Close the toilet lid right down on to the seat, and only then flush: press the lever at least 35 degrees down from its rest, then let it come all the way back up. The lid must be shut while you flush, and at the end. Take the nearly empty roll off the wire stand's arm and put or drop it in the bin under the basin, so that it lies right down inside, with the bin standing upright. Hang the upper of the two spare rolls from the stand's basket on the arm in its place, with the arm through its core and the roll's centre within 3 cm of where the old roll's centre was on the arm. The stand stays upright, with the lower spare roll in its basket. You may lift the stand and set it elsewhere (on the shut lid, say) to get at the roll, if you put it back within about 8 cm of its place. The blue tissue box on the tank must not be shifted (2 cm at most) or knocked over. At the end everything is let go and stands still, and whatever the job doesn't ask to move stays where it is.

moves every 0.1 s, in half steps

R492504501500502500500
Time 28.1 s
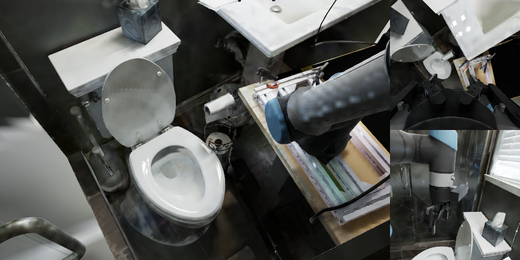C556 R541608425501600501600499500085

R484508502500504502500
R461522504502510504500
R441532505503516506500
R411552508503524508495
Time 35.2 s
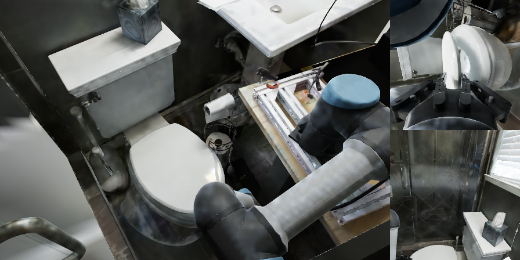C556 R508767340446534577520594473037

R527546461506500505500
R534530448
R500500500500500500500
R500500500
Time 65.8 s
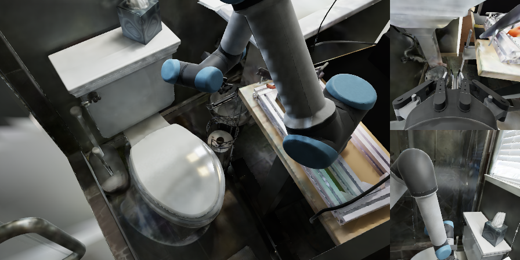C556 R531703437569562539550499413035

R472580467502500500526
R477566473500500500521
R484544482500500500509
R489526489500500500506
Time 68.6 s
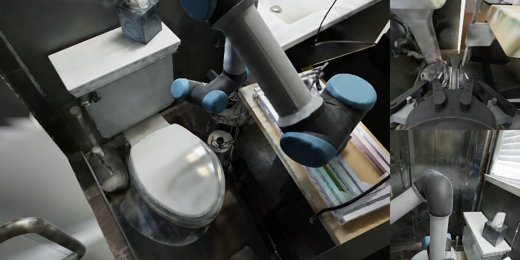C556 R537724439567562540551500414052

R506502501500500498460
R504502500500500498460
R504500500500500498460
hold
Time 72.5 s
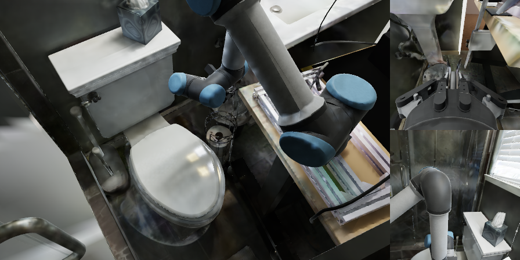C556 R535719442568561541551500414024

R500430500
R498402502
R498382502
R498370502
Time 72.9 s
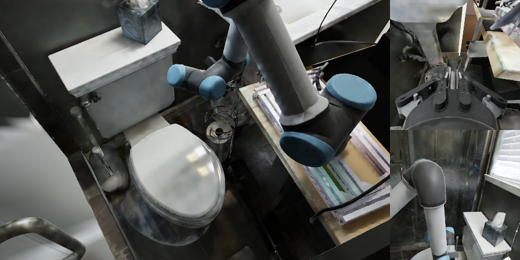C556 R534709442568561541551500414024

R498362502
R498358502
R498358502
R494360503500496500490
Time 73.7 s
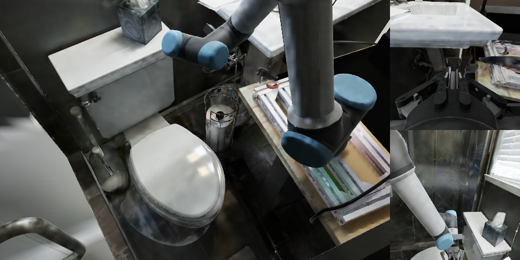C556 R532676444567561543554500416024

R474370513502486498490
R474372513502488498490
R474372515502492498490
R476374515502494498490
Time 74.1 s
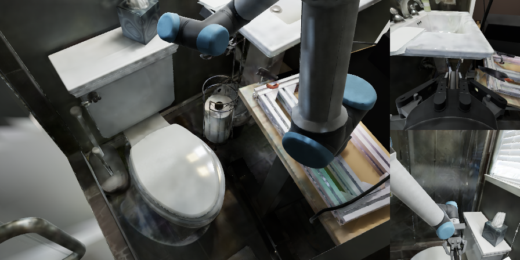C556 R530663446565560546558500419024

R476374515
R476374515
R476374513
R477370509500502498490
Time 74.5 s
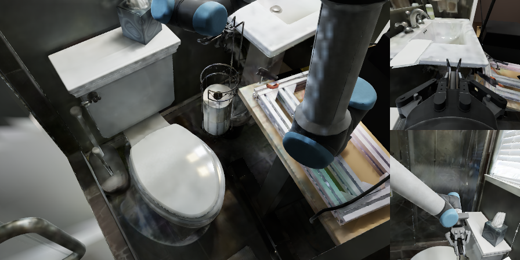C556 R527646448565560548559500419024

R475366503
R476360499500504498490
R476356495500506498490
R475358491
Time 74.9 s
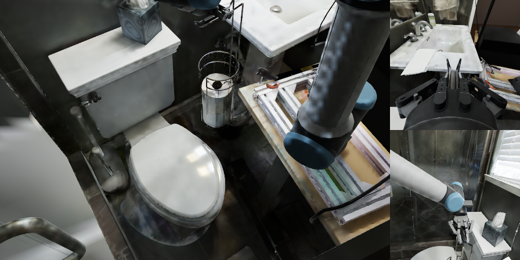C556 R524630448566559546558499418024

R473360487502506500490
R464374476
R457388467
R445412450502498502490
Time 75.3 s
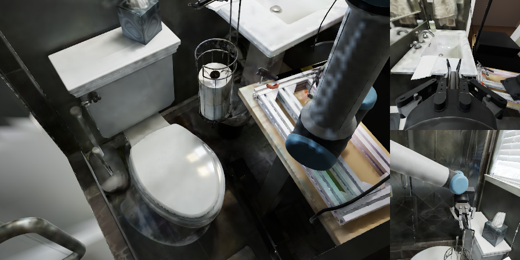C556 R520615446567558546556500417024

R435432436
R423456419500492502490
R412476405500490502490
R403492396500488500490
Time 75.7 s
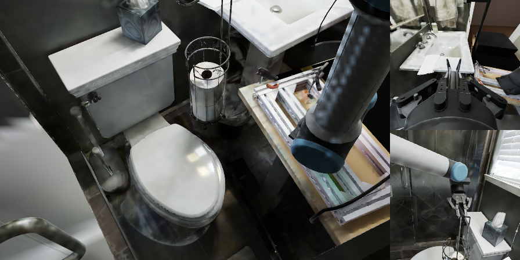C556 R512608437565559548558501419024

R398502390500488500490
R396506388500488500490
R396510386500486500490
R394510385500486500490
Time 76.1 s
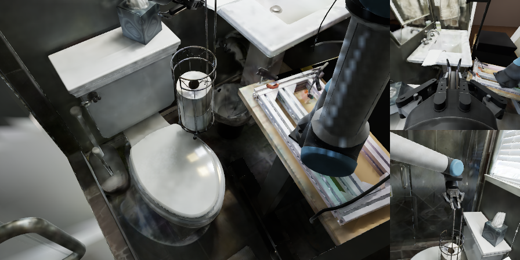C556 R500608424563559551563501422024

R394512385500486500490
R396512386500486500490
R396512388500488500490
R405516395500488500490
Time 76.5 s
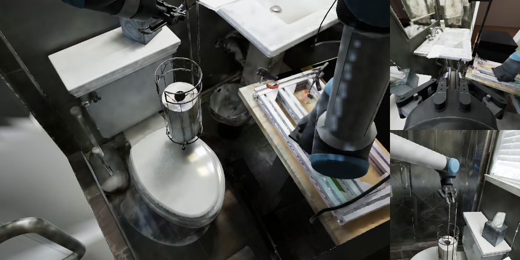C556 R489609413560559555567501426024

R413518402500490500490
R427524417500492500490
R439528431500492500490
R456536449
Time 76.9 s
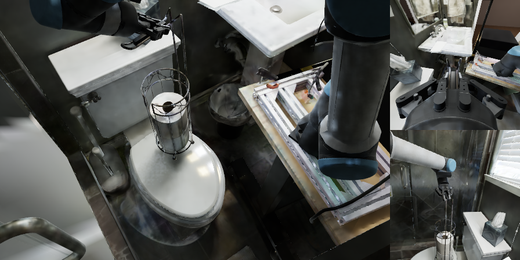C556 R478612401557559558570502429024

R468540464
R481546476
R488548485
R493546491
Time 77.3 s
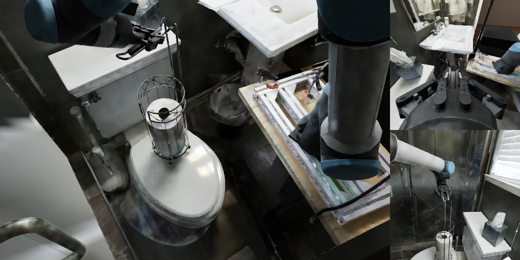C556 R475616398556559559571502430024

R497546494
R498536496
R500526496
R500518496
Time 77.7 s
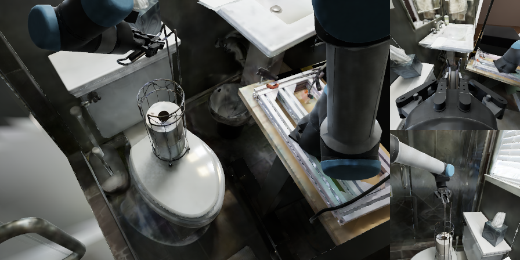C556 R475620398556559559571502430024

R500512496
R500508496500500500538
R500504496500500500538
R500502498500500500538
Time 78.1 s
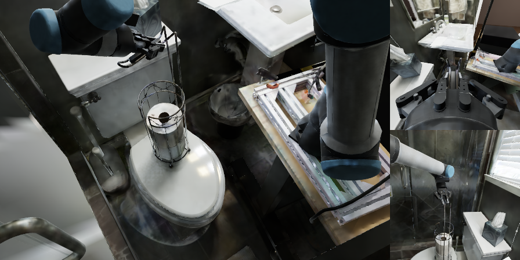C556 R475621397556559558571502430027

R500498498500500500538
R500498500500500500531
R500498500500500500516
hold
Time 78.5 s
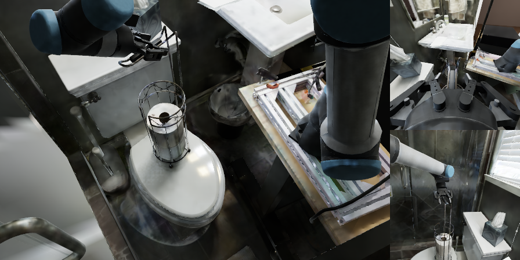C556 R475621397556559559571502430062

hold
hold
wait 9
R496486496
R493472491
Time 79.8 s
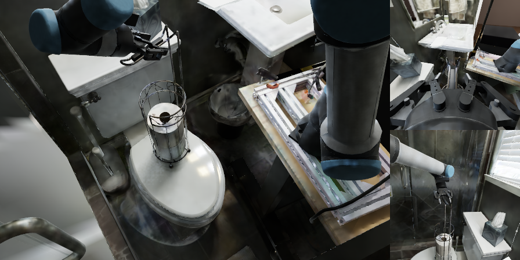C556 R474621397556559559571502430062

R491448477500504504500
R490428463499508508500
R509438439500520522500
R530454417500532534500
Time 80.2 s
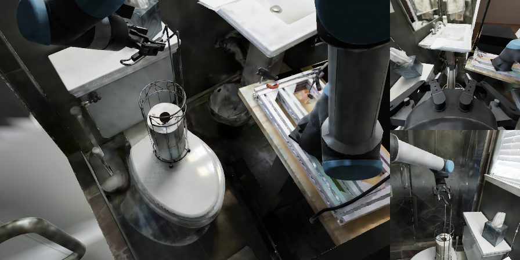C556 R474614393556561556568505427062

R549478401501544546500
R563496392500552554500
R562516398499558560500
R559532408499560562500
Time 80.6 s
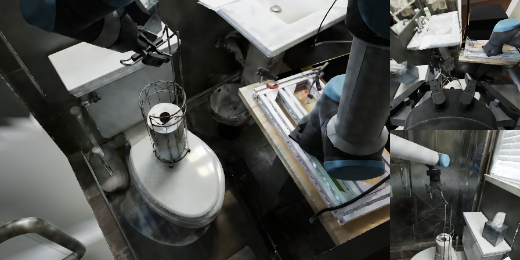C556 R480612381552572546550518415062

R546552429499560564489
R536566448501558566489
R521584472501558566479
R511598493500556568479
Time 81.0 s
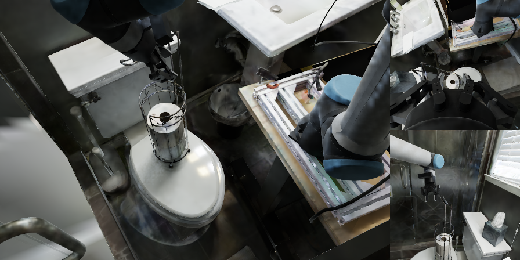C556 R485620375540585534521528406052

R503608508500556568478
R498614518502556569481
R495616524502556569479
R493618527502556569481
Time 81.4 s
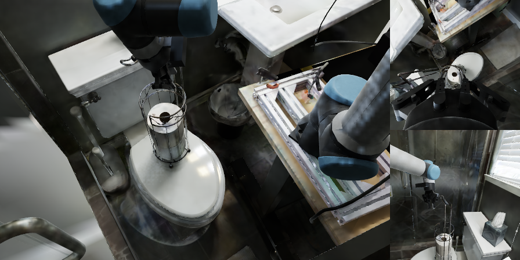C556 R484633376521594528491531405032

R493618527502556569479
R493618529502556569480
R490616531501552564481
R490616531499550562483
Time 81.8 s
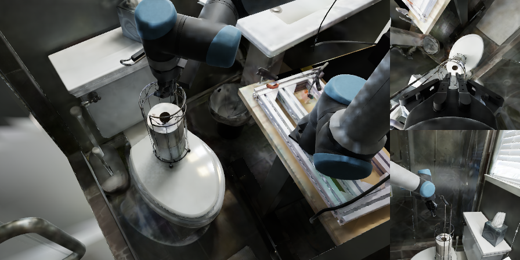C556 R483647380500596527461525411013

R486614535498546552487
R484616538497542544489
R479616544494534534494
R474618547493530525500
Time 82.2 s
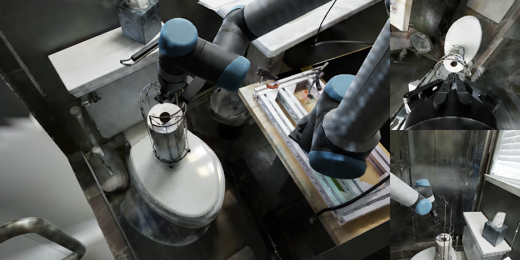C556 R480660385485595527442514420002

R472618551490524517500
R470618553491522511500
R470614551489518507500
R470608549489516505499
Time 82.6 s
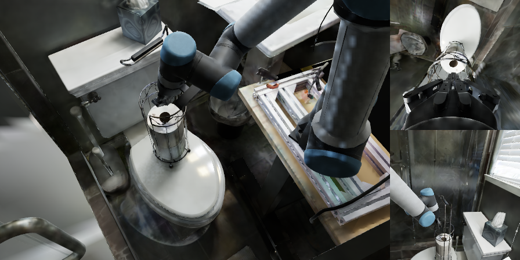C556 R476674391482595525434507425001

R475590539492514503499
R480570532494510503499
R488548521496508502499
R493530511
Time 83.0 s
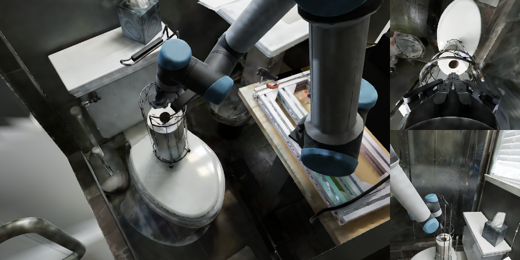C556 R473682395481595524431504428001

R497518506
R500512502
R500508502
R500506500
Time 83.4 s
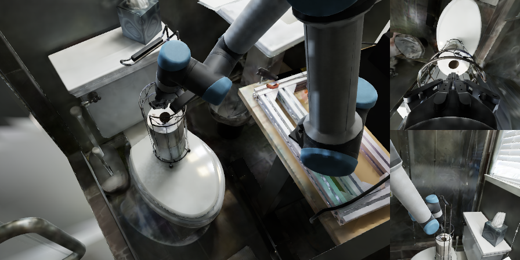C556 R473684396481595524430504429001

R500504500
hold
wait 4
R500508502498500500499
R500518504496500498499
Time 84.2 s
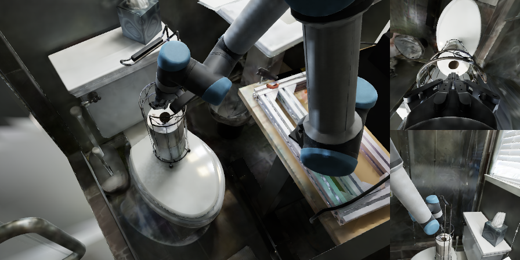C556 R473684396482596523430504429001

R497538506494500495499
R497556510493500493499
R497568510491498491499
R497576510491498491499
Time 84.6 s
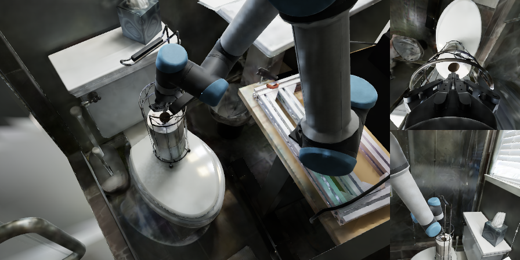C556 R473690397484597520430504429001

R497578508493500491499
R497576506493500493499
R500570504493500493499
R500564504493500493499
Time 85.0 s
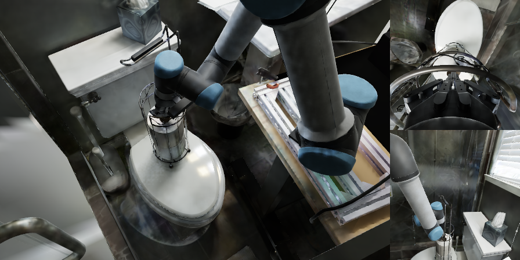C556 R472699398487598517430504429001

R500556504493500493499
R500548504493500493499
R500542504493500493499
R500536502493500491499
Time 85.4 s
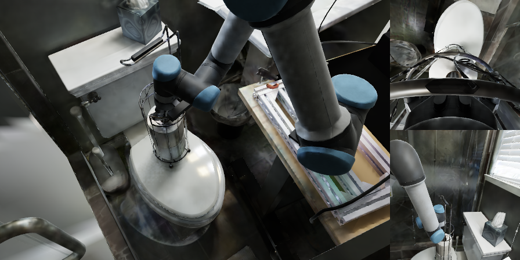C556 R472705398490598514430503429001

R500526502495500493499
R500518500496500496499
R500510500
R502506500
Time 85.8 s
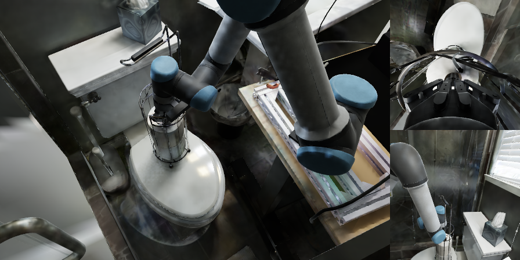C556 R472708398492599513430503429001

R502504500498500498540
R502502500500500498540
R502502498500500500540
R500502498500500500540
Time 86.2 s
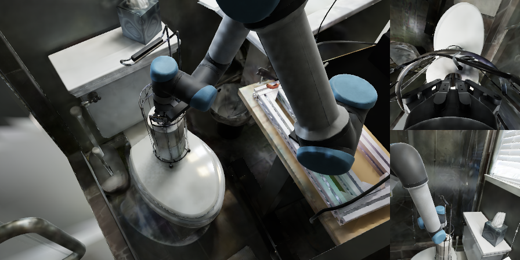C556 R472708398492599512430503429006

R500502498500500500540
R500500498500500500540
R502500498500500500540
R502500498500500500540
R502500498500500500540
R500500498500500500540
R500500500500500500540
R500500500500500500540
R500500500500500500540
R500500498500500500540
R500500498500500500540
R502492500502500502540
R502482500504500502540
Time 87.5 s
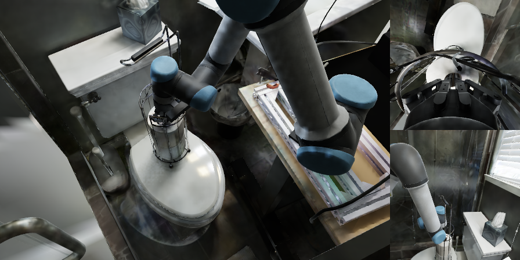C556 R472708398492599512430503429006

R502470500506500505540
R500456500507498507540
R500442500507498509540
R500430498509498509540
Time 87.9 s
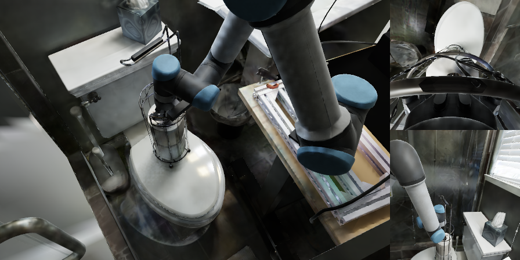C556 R473704398490598514430504428006

R500420498507500509540
R500410496507500509540
R501404494507500507540
R501398492507500507540
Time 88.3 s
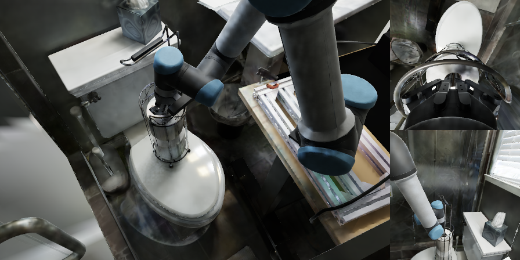C556 R473695398487598517430503428006

R501394492507500507540
R501392492507500507540
R501392492507500507540
R503392492507500507540
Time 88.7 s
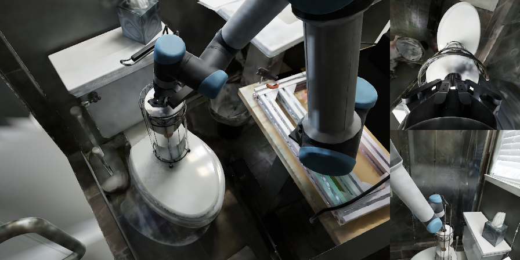C556 R473682397485597520430504429006

R503390490507500509540
R505390491507500509540
R507390489509498509540
R508392487511498511540
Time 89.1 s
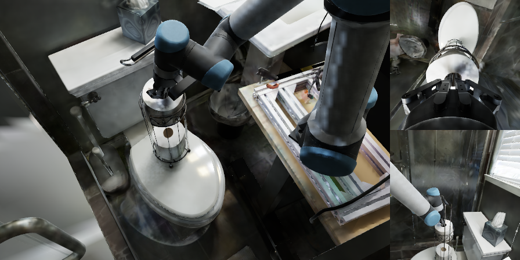C556 R473670396482596522430504429006

R510392485511498511540
R512392483513500514540
R516394480513500514540
R519396476513500514540
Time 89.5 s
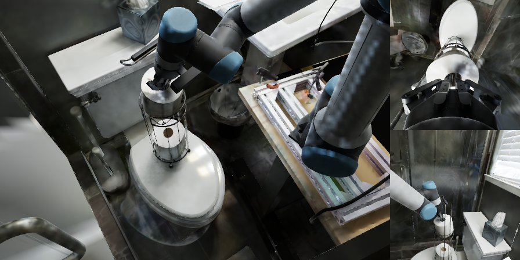C556 R475658394477594527430504428006

R523400470511500511540
R528402469509500511540
R525418471507500509540
R523432474505500507540
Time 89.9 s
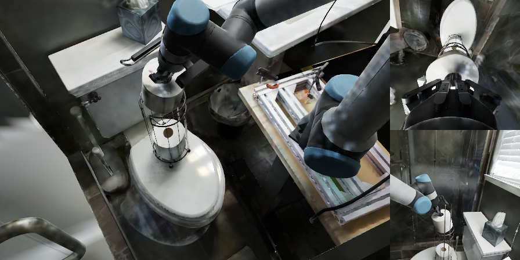C556 R477647391474592530430503428006

R516454482506500505540
R511470489504500502540
R507482495502500502540
R504490496502500502540
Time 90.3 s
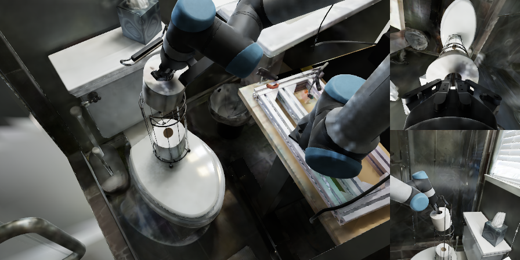C556 R479643389473591531430504429007

R502492498502500502540
R500494498500500502540
R500494498500500500540
R500496500500500500540
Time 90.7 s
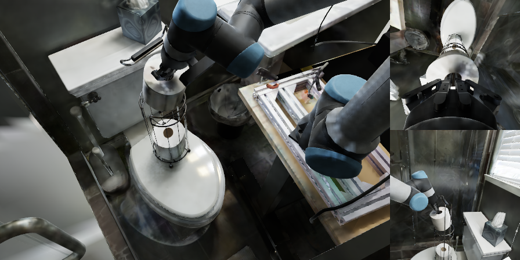C556 R479642389472591532430504429007

R500498500500500500540
R498498500500500500540
R498498500500500500540
R503500492500500500540
R510502485498500498540
R524506463494500495540
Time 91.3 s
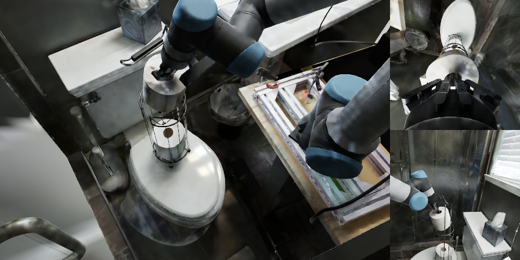C556 R479642388472591531430503429007

R541510442493500491540
R555514420489500489540
R567516405487500486540
R572518395486500484540
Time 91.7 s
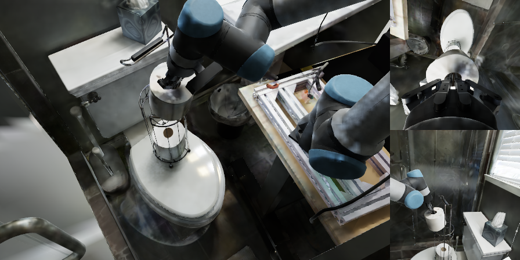C556 R485643380476593528430503428007

R577518390484500484540
R574528394484500484540
R572538397484500484540
R562566414487500486540
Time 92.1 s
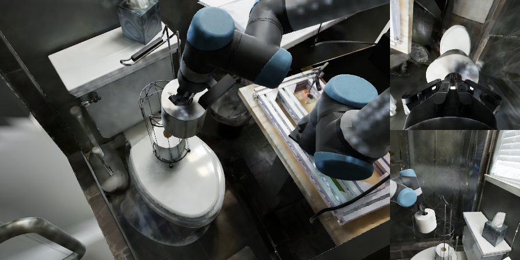C556 R494645367482596522430503428007

R552590429489500487540
R538624452491500489540
R525652471493500491540
R518676486493500493540
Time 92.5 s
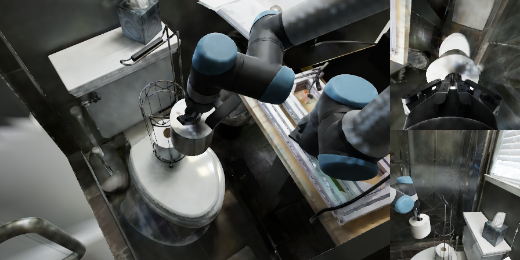C556 R498658360486597518431504428007

R513690493495502493540
R510698499494502495540
R508702501494502495540
R508704503494500495540
